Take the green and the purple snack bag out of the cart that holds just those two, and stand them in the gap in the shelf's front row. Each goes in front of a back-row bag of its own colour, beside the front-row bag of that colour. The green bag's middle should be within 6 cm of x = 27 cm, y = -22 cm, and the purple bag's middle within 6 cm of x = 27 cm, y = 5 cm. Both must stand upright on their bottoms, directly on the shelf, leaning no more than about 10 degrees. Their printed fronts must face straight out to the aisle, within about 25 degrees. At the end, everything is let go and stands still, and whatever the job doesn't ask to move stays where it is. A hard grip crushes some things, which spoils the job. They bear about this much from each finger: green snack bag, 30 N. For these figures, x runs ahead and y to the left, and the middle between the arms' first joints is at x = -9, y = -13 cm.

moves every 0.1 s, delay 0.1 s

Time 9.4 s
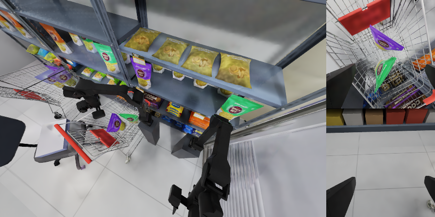C563 R517632204458561432415500552085 L392650328477597501454488588087

R481481582488530498500
R490482590486534498500
R502487592484536500500
R513493586484536501500
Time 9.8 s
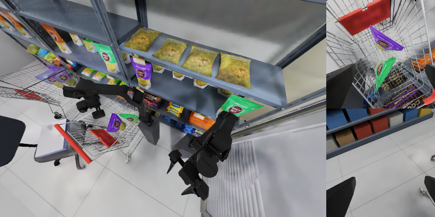C563 R512624238431550447447515583085 L392650328477597501454488588087

R522499576484534503500
R527504563486531503500
R527507549488527504500
R523507533491519504500
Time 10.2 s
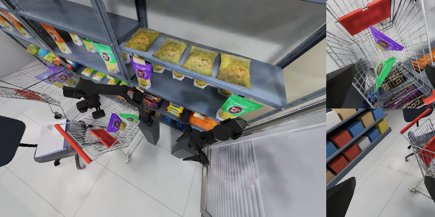C563 R521624265411537474486532594085 L392650328477597501454488588087

R514505519495512502500
R506501507498505501500
R502500501
hold
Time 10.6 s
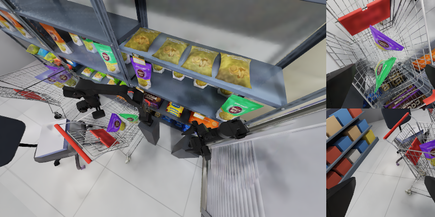C563 R525625270408534481495536593085 L392650328477597501454488588087

hold
hold
hold
L497504501501499499500
L490514500502494497500
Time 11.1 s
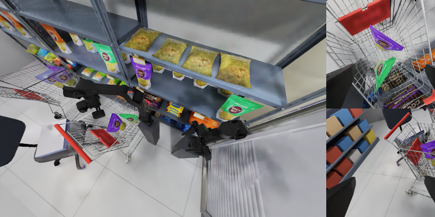C563 R525625270408534482495536593085 L392651328477597501454488588087

L480529500504487494500
L473544500506480492500
L469556499507476490500
L470566498508473489500
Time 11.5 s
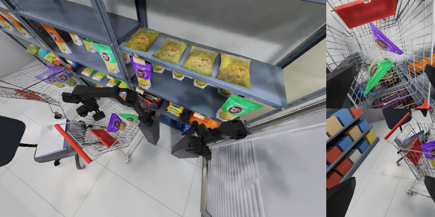C563 R525625270408534482495536593085 L382667328487599504433488573087

L474573497508471488500
L480577497506470487500
L487576496505470487500
L494571497504473488500
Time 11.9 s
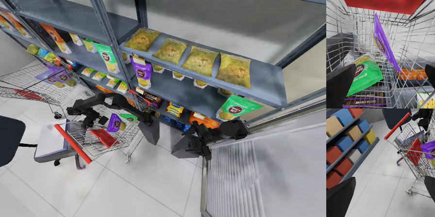C563 R525625270408534482495536593085 L374697327502600510408498539087

L499561498503477489500
L502547498502482491500
L501528499501489495500
L501511499501496499500
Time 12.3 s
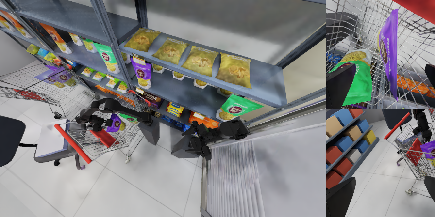C563 R525625270408534482495536593085 L374717326511598514401509514087

L500502500
hold
hold
hold
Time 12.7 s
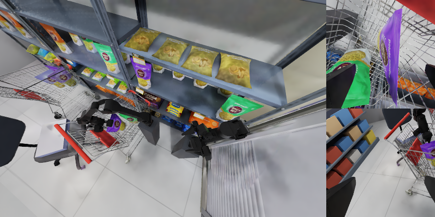C563 R525625270408534482495536593085 L375718327511598515401509514084

L498504503500500500494
L498508508499500501494
L498511511499500501488
L499511510499500500488
L499511510500500500489
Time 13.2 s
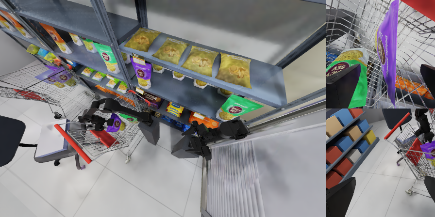C563 R525625270408534482495536593085 L374721330510598514401508515062

L499512510
L499508507500500501500
L500509504499501500489
L501513503499501500494
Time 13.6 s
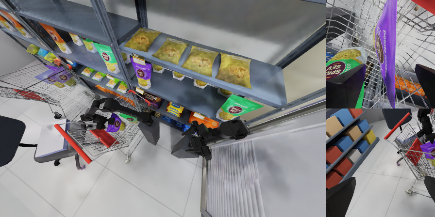C563 R525625270408534482495536593085 L373724333509599514401507515056

L500515504500500500495
L500514505
L501513505500500500495
L501513504
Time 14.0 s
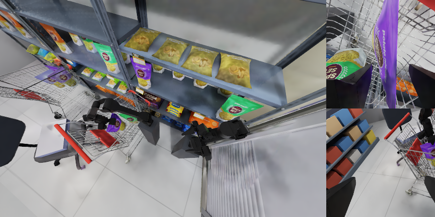C563 R525625270408534482495536593085 L374730335509599513401507515052

L500511503
L501510502499500500488
L501509501499500500494
L501509501500500500496
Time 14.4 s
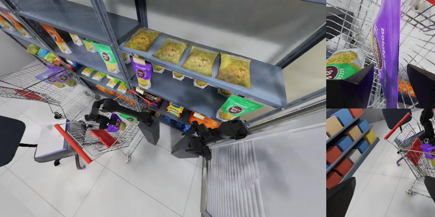C563 R525625270408534482495536593085 L374734336509599513401507515038

L501508500
L501508501
L501506501500500500506
L501506501
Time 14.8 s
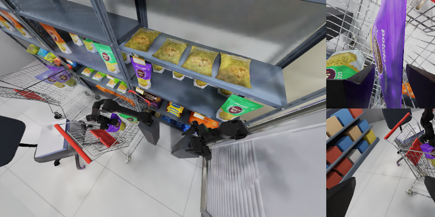C563 R525625270408534482495536593085 L374737336509599513401507515038

L501505501
L501506500
L501505501
L501505501
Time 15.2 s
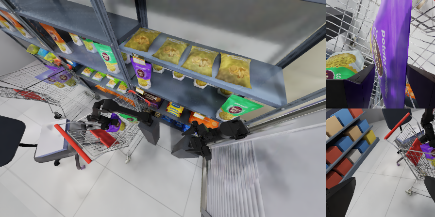C563 R525625270408534482495536593085 L374739336509599513401507515038

L501505500
L500505500
L501505501
L501505501
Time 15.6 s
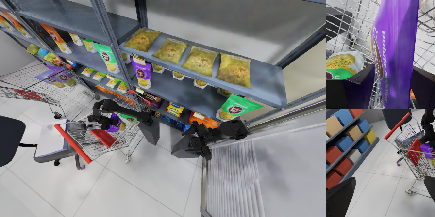C563 R525625270408534482495536593085 L375740336509599513401507515038

L500505500
L500505500
L500503501500500500494
L500501500500500500494
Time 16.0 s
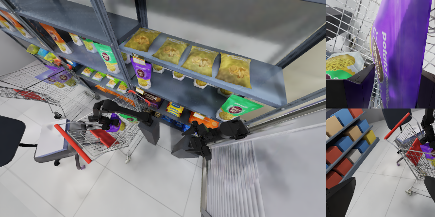C563 R525625270408534482495536593085 L375742336509599513401507515033

L500500500500500500488
L500500500500500500488
L500500500500500500488
L501501500500500500488
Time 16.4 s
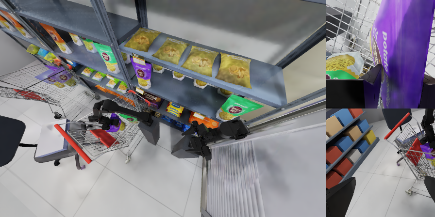C563 R525625270408534482495536593085 L375742336509599513401507515020

L500500500500500500489
L500500500500500500491
L499500500500500500493
L499500500500500500494
